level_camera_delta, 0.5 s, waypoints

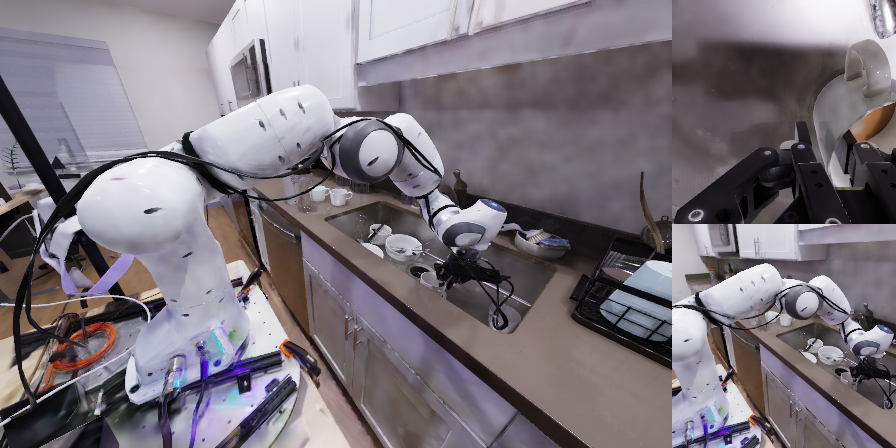R 393 557 588, -10 98 16, -98 -12 17, 23. Camera 412, -1 45 89, 100 1 0

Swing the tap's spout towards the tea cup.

R505498501501501500509
